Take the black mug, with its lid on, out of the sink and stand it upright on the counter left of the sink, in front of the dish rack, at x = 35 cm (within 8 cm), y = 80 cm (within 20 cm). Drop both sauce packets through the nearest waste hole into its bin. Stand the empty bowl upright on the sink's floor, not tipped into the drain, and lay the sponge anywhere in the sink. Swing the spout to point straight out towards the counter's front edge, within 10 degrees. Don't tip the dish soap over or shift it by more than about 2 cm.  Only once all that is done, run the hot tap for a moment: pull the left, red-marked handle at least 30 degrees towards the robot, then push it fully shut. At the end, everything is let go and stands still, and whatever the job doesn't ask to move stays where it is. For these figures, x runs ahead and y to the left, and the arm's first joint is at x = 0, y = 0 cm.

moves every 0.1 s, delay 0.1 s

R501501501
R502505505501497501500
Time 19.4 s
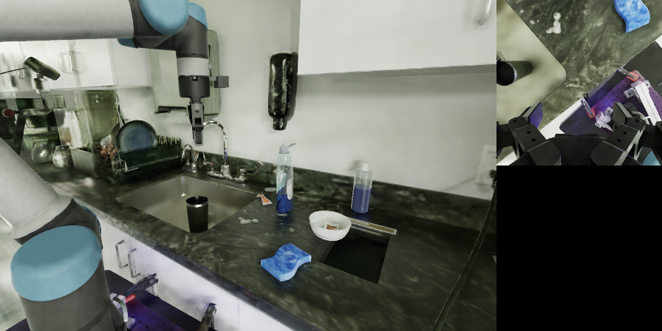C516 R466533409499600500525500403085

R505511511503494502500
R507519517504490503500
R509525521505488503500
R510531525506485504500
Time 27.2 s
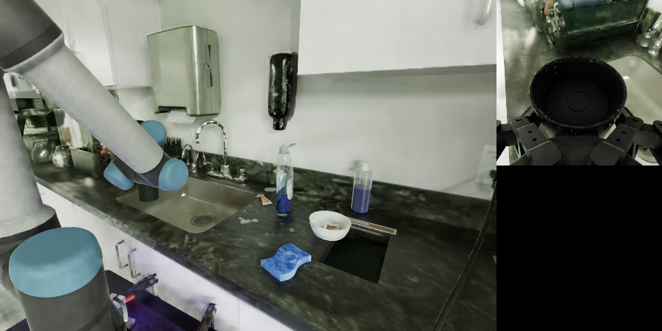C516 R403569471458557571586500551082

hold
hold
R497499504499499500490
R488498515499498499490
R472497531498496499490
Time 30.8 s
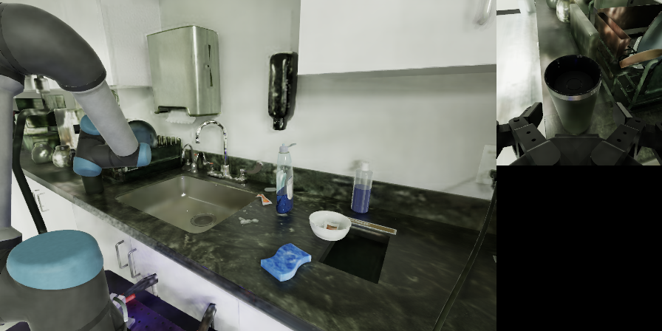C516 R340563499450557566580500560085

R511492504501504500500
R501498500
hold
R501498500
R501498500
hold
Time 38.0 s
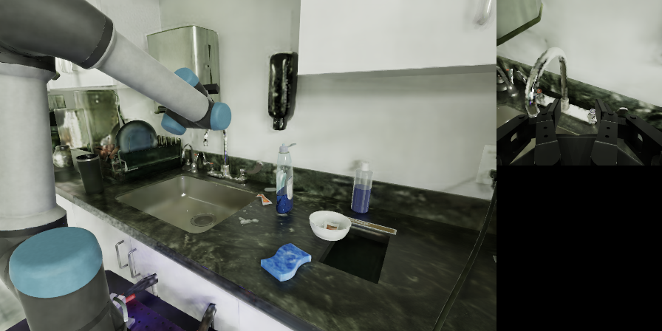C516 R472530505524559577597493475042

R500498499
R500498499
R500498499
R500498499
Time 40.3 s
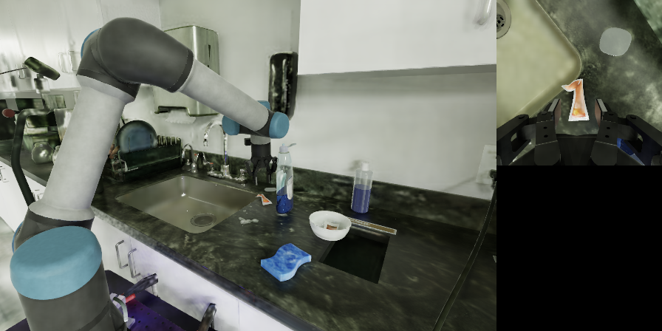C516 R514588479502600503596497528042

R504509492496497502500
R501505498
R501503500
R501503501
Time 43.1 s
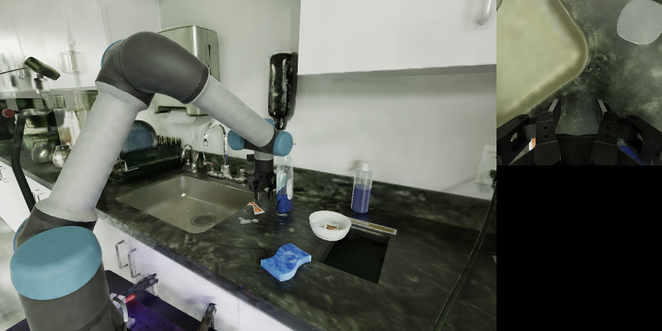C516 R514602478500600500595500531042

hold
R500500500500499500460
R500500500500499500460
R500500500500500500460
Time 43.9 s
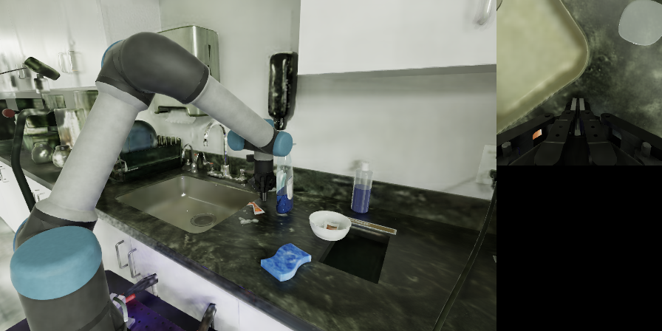C516 R514602478500600500595500531001

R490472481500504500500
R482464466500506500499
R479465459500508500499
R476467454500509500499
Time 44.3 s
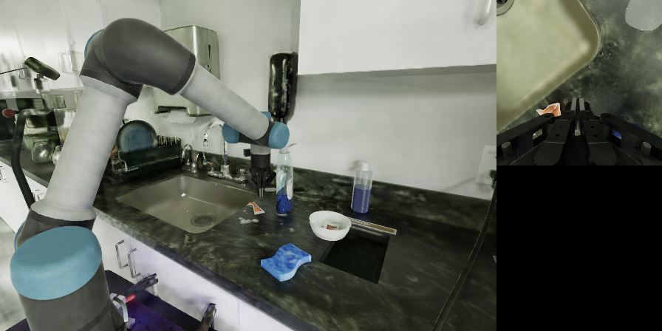C516 R508592468499600500597501526001

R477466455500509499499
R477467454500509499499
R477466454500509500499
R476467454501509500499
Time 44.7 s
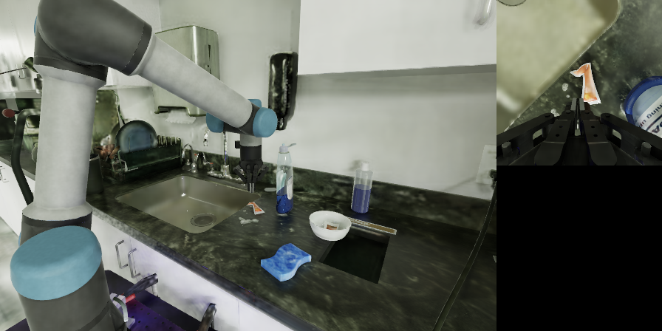C516 R499581451500600499599500514001

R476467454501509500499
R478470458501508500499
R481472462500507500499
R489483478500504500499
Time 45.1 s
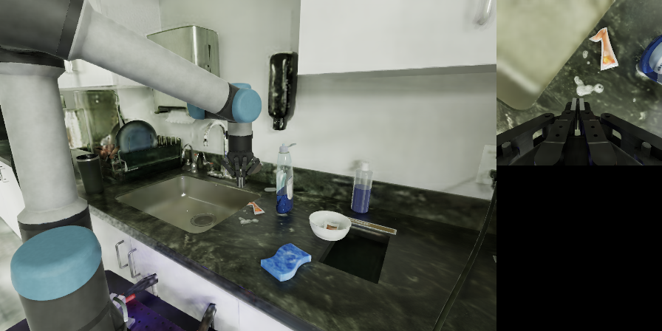C516 R491570436499600500600501505001

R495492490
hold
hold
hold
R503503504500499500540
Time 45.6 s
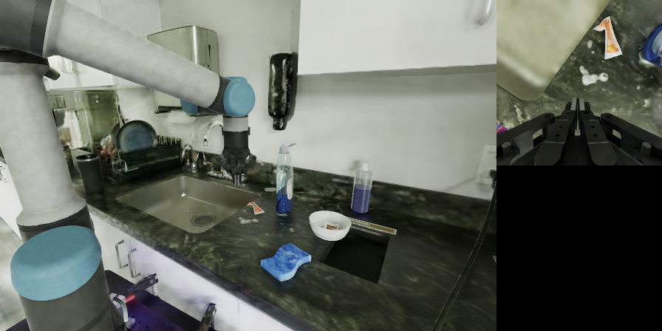C516 R489568434500600500600500503001

R505507508499497499540
R507509511498496499540
R508509512498496499526
R508509512498496500513
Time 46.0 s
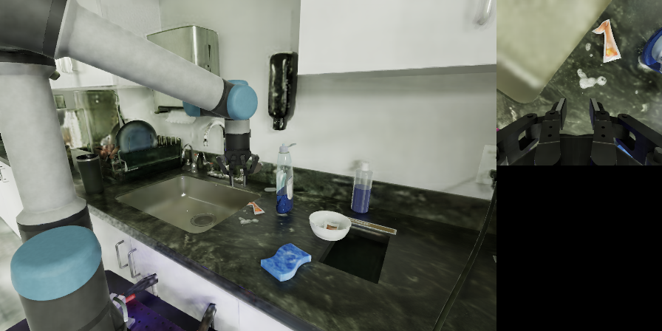C516 R491571437500600498600500507041

R506506509499497500500
R506505509499496500500
R507506510499496499500
R508509513499495499500
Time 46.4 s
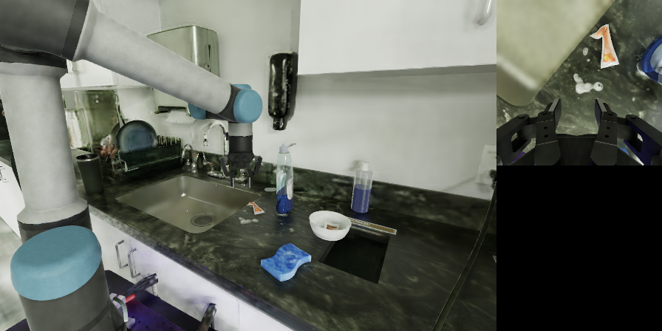C516 R494574440500600496599500511042

R508509513498495499500
R508509513498495499500
R508509513498495499500
R508509513499496499500
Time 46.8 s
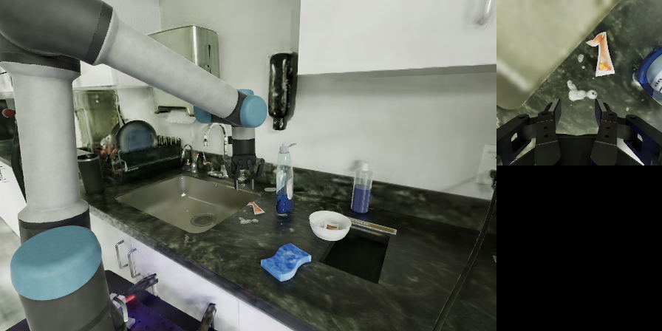C516 R496578444501600494599500516042

R506506509499497500500
R506506509499497500500
R507507510499496500500
R508509513498495499500
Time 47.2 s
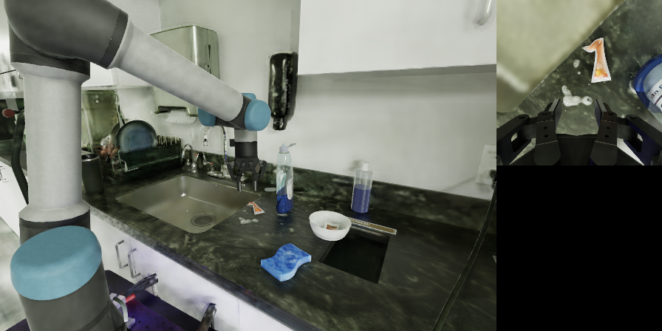C516 R498580447501600493598500520042

R508509512498495499500
R507509512498495499500
R507508511499496500500
R506507511499496500500
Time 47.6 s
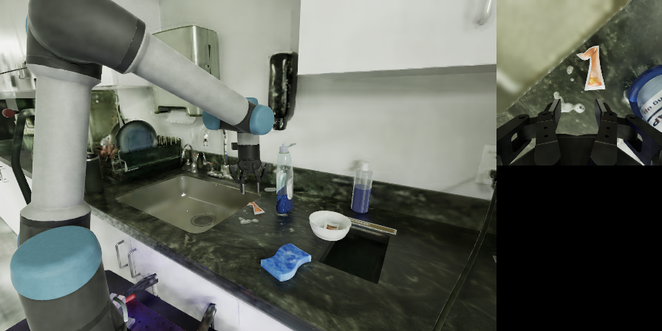C516 R501584451503599490597500526042

R506506509499497499500
R505505508
R504504507499498499500
R504504507
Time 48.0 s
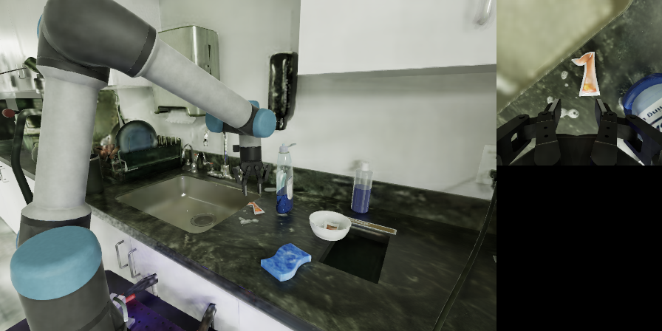C516 R502586453503599489596500528042

R504504507499497500500
R504504506
R503503506
R503503505500498500500
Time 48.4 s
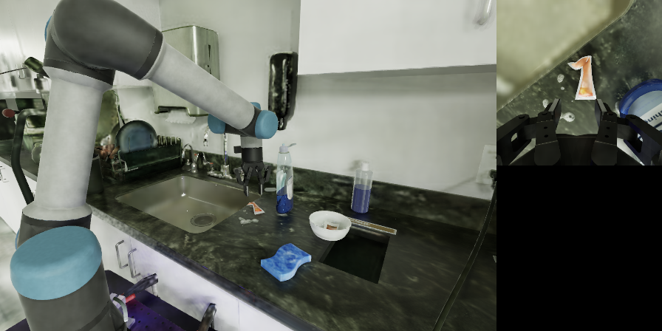C516 R504587454503599488595500530042

R503503506
R503503505499498499500
R502503505
R502502504499498499500
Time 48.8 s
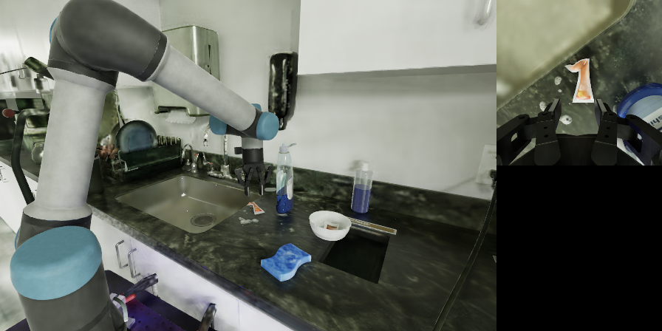C516 R504588456504599487595500532042

R502502505
R502501504
R502502504
R502502504
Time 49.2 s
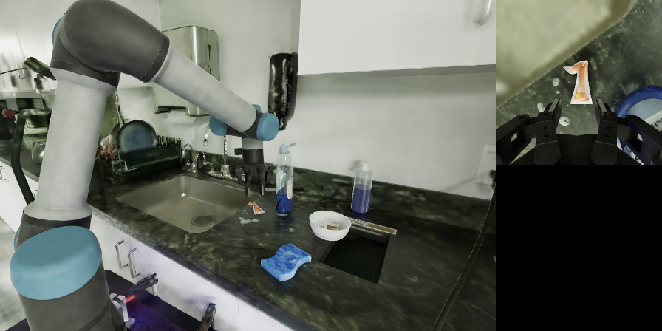C516 R505589456504599487594500533042

R502502504500499500500
R502501504
R502501504
R502502504500498500500
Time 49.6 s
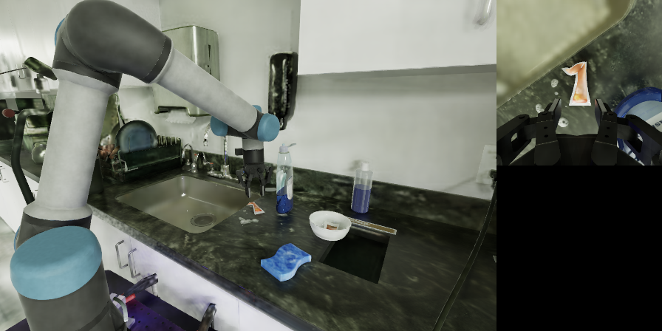C516 R505589457504599487594500533042

R502502504
R502502504
R502501504
R501501503
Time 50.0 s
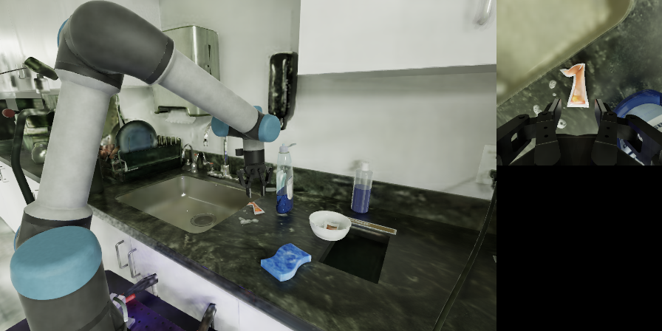C516 R506590458504599487594500535042

R500500503
R500500502
R500500502
hold
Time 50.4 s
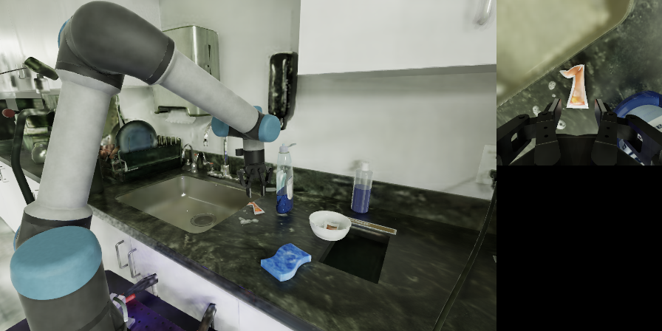C516 R506590458505599487594500535042

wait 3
R500505501
R500509501
R499513501
R499514501
R498515501
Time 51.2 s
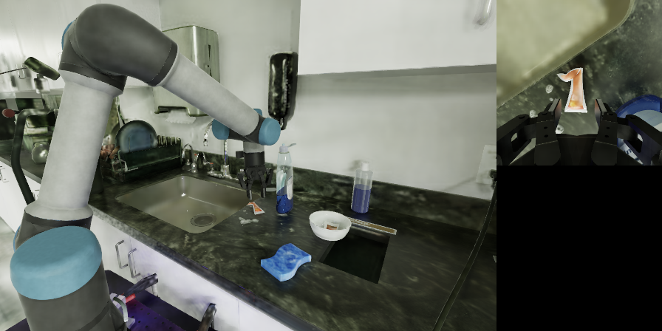C516 R506593459505599488594500535042

R498514500
R498514499
R498514500
R498515500
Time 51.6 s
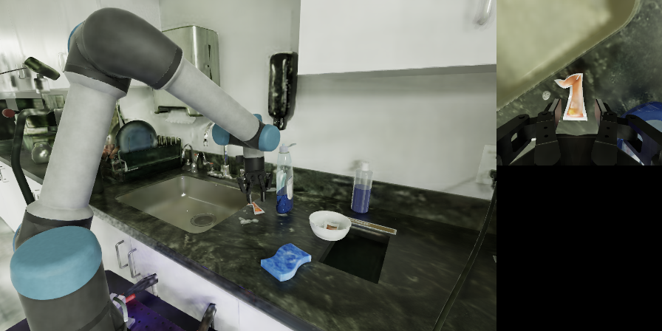C516 R506598460505599488594500535042

R497515500
R498511499
R498506499
R498502498
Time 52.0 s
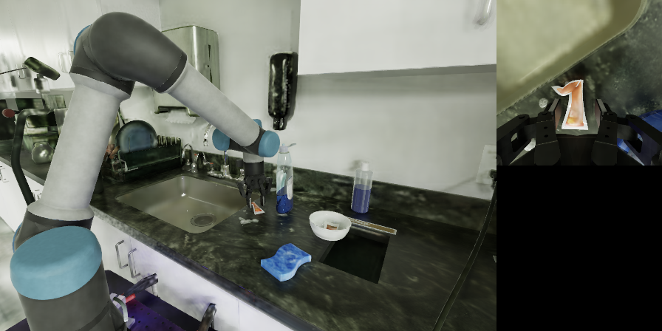C516 R506601460505599488594500535042

R498502498
R498502498499500500460
R499501499499500500460
R500500500500500500460
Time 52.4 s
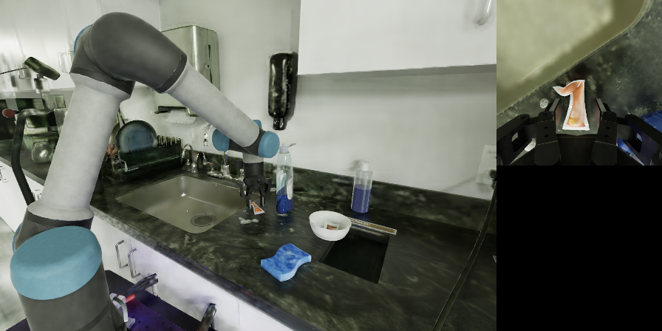C516 R505601460505599487594500535025

R500500501500500500475
R500500501500500500475
R500500500500500500475
R498485493500501500490
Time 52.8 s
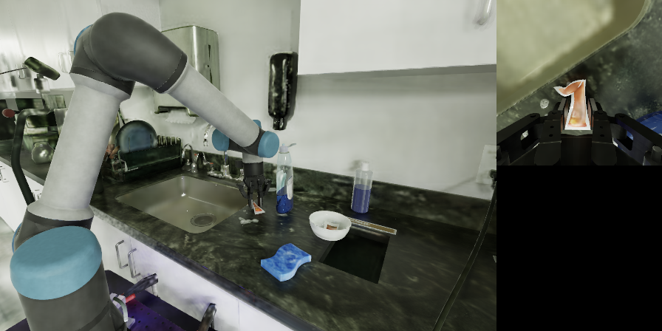C516 R505601460505599487594500535025

R496469485501502500490
R492456474501505500490
R490454468502507500490
R488453465502508500490
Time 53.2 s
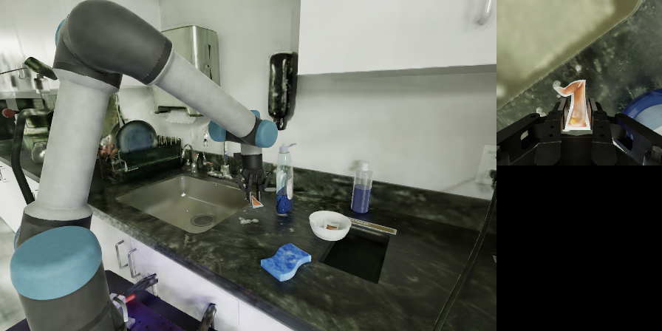C516 R503589452504599487595500530025

R489453465502507500490
R490457467502506500490
R491460469501506500490
R494476482501504500490
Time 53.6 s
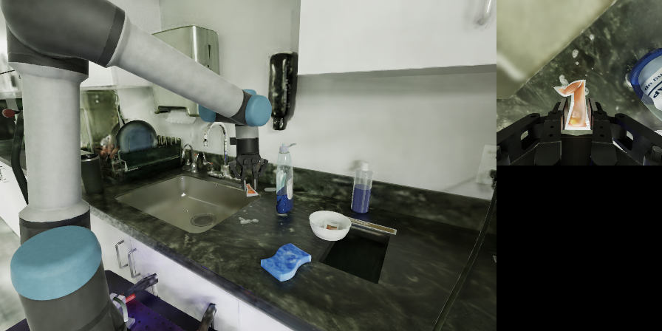C516 R499573440503599489597499523025

R497489492
hold
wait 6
R511501497500502500490
R540506487502507500490
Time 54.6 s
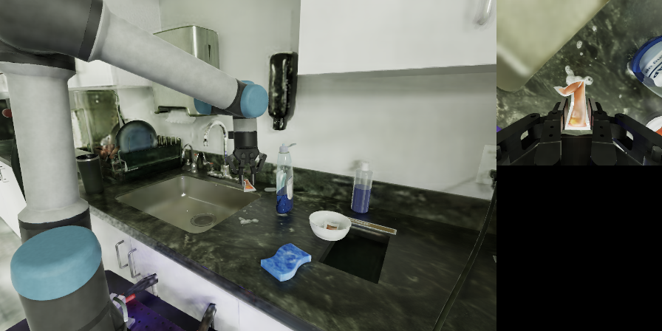C516 R498571438503599490598499521025

R578513471503514501490
R610520450505520501490
R626525428505524501490
R583517447503516500490
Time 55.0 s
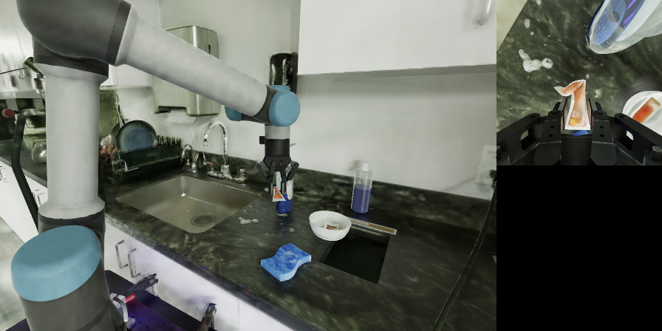C516 R533577422500600494600500498025

R579519437503516500490
R577521428504516500490
R589525408504519499490
R554517437503512499490
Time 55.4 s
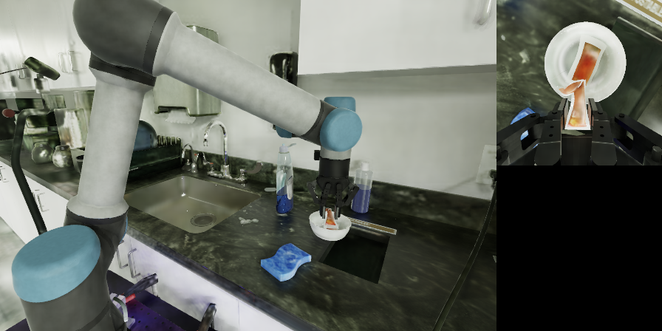C516 R562584395499600499597500477025

R524508470501505499490
R507503493
R502501501
R502501501
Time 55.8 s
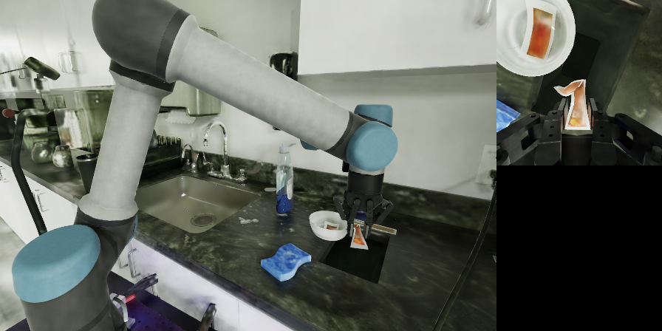C516 R567586388500600500596500472025

R502501501
hold
hold
R500500500500500500516
R500499500500500500516
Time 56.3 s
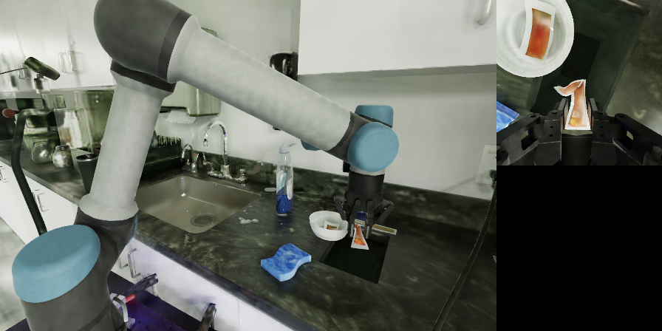C516 R568586388500600500596500472025

R500499500500500500516
R500500500500500500510
hold
hold
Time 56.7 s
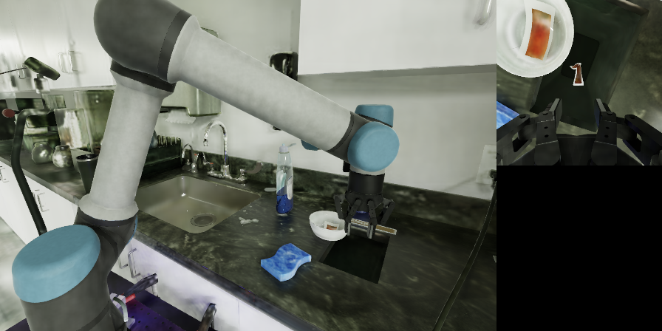C516 R568586388500600500596500472041

hold
hold
hold
hold
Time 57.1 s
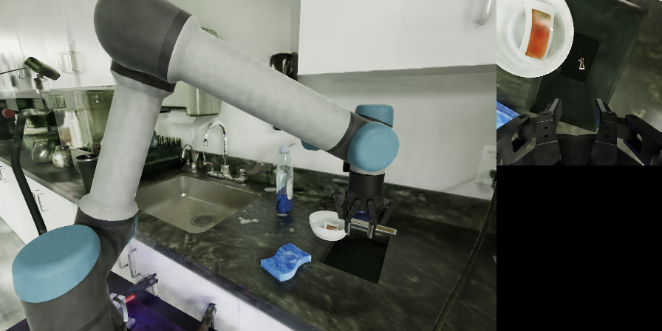C516 R568586388500600500596500472041

hold
hold
R498500506500502501500
R493499521500506501500
R487498540500511500500
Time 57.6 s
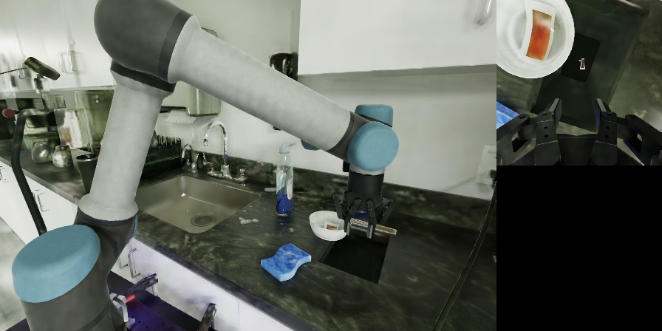C516 R567586390499600500595501470041

R481498554500515500500
R478497557500517500500
R479497550500516500500
R485497535500511499500
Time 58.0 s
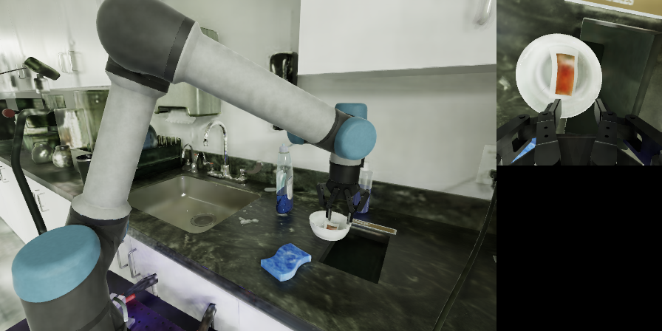C516 R559586409499600500588501452041

R494498516500505499500
R500498505
R502498500
R501498500
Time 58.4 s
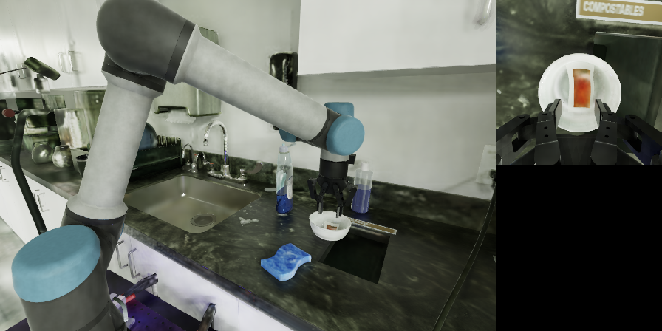C516 R558585413500600500585500448041

hold
hold
R501498500
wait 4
R501504500
R502508500
R502512500
R501514500
R500516500
R499516500
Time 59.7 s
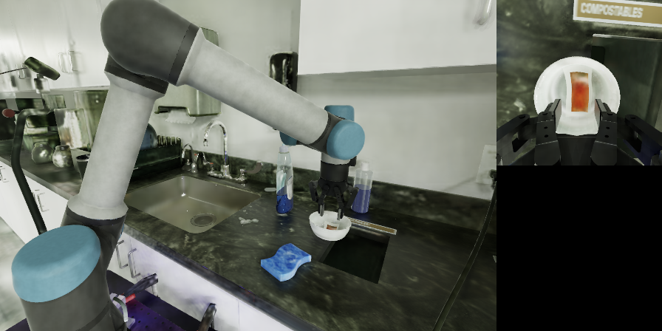C516 R559589414501600500585499448041

R499516500
R499517500
R500517500
R499517500500499501500
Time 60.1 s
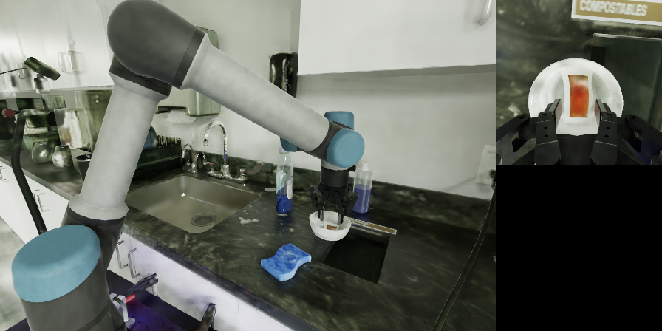C516 R559593414501600500585499448041

R499517500
R499518500
R499518500
R499517500
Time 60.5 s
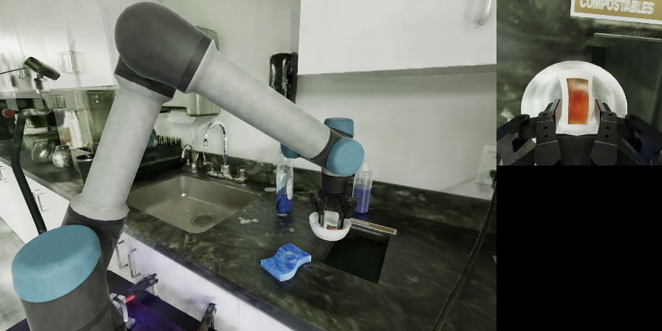C516 R560597414501600500586499449041

R498513500
R498509500
R498506500
R498506500
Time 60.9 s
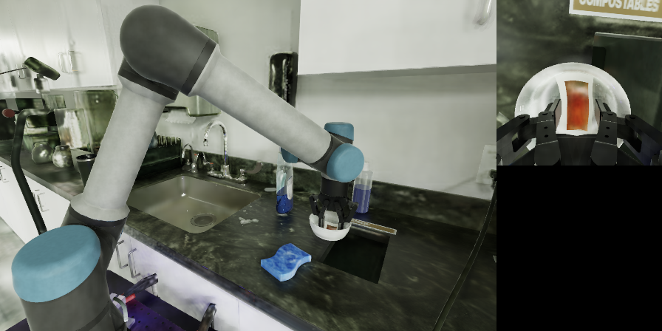C516 R560599414501600500586499449041

R498505500500499501460
R499503500500499501460
R499502500500500501460
R499501500500500501471
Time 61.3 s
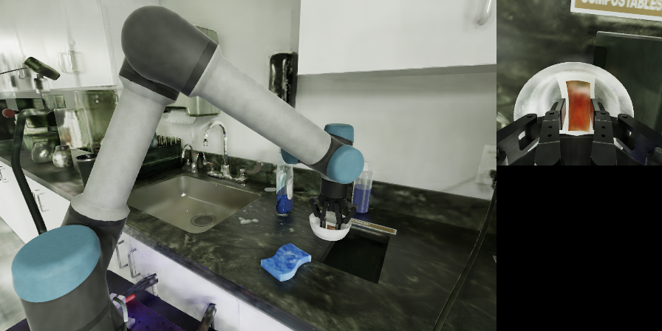C516 R560600414500600500586500449030

R500501501500500500470
R500501501500500500470
R500484500
R499467500
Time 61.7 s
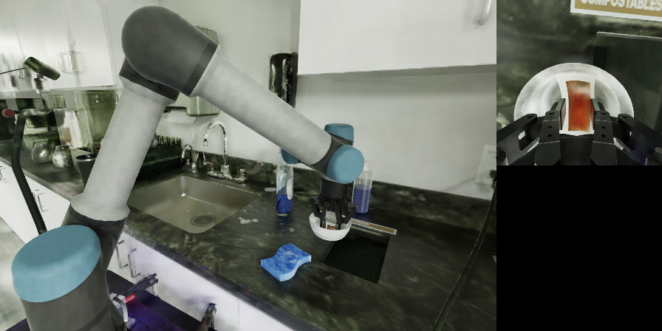C516 R560599414500600500586500449030

R499453500
R500450500
R501466500
R501483500
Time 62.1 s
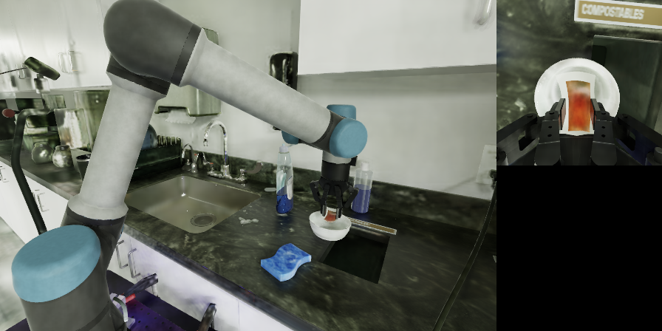C516 R559584414499600500586501449030

R501496500
R501497500
R501497500
R501497500
R501497500
R501498500
hold
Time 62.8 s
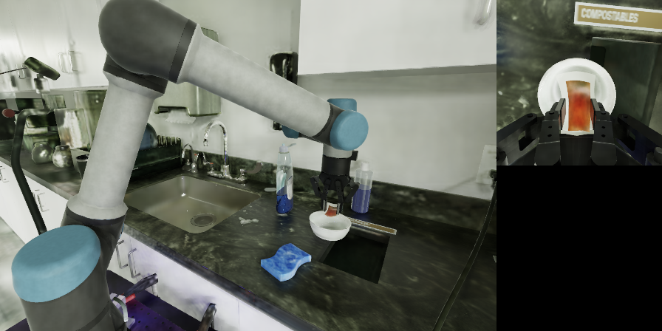C516 R559583414500600500586500449030

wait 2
R503500492500505500490
R511503473500516500490
R519506449500531500490
R522509434500539500490
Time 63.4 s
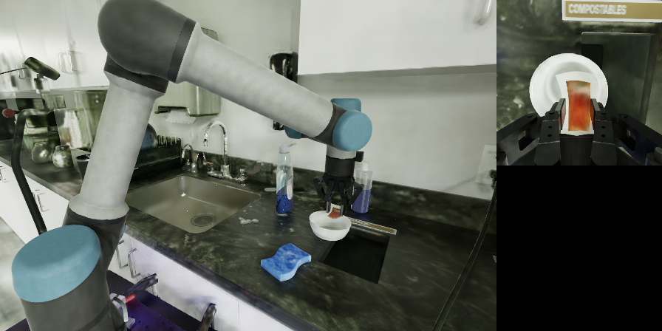C516 R563584406500600500576500435030

R518509436500539500490
R511508454500528501490
R504505478500514501490
R499503494500503501490
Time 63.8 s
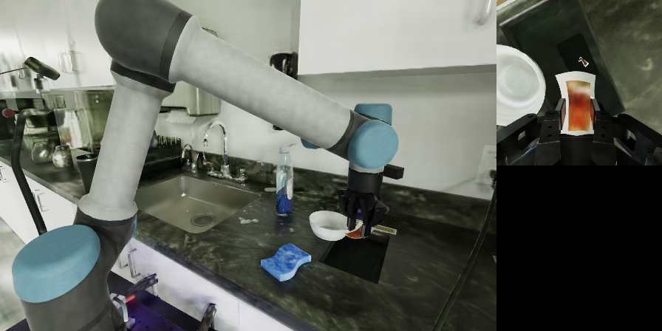C516 R568586388500600500546500411030

R498502500
R498502500
R499502500
R499502500
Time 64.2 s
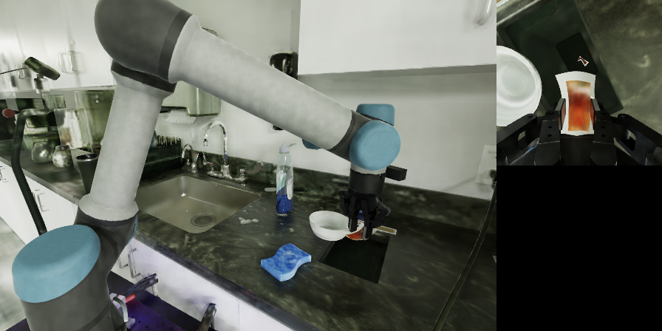C516 R568586388500600500546500411030

R499502500
R499502500
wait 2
R499501500500500500514
R499501500500500500512
R500501500500500500512
R500499500500500500506
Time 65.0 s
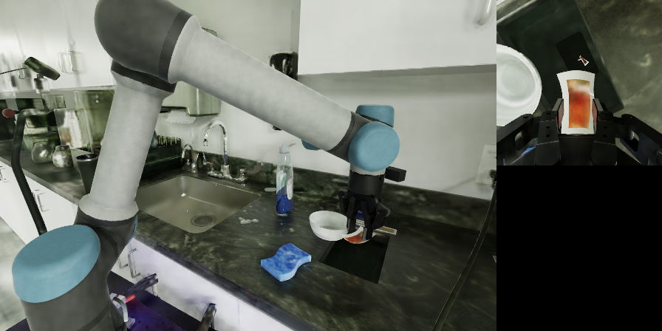C516 R568586388500600500546500411042

hold
hold
hold
hold
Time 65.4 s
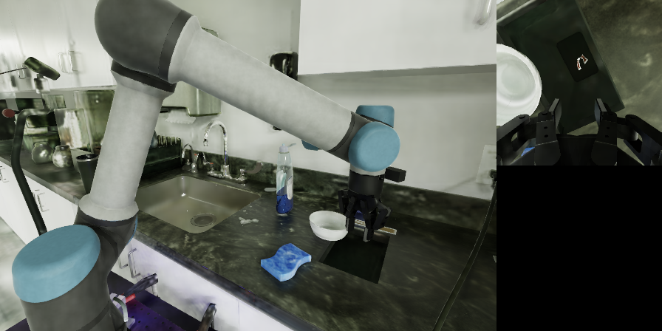C516 R568587388499600500546501411042

hold
hold
hold
hold
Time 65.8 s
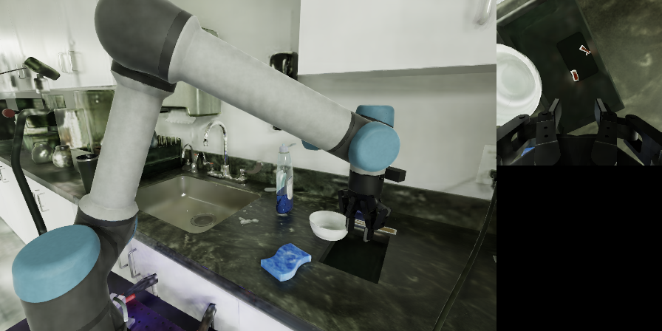C516 R568586388499600500546501411042

hold
R499500502501502500500
R496500506503508500500
R490500511507516500500
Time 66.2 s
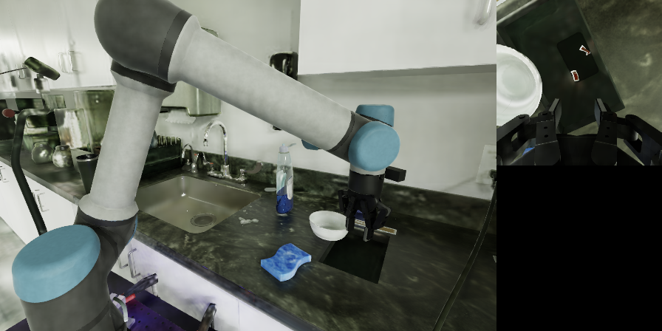C516 R567586388500600502544502410042

R485499515510523500500
R482499518512527501500
R481499519512528503500
R482498517512526504500
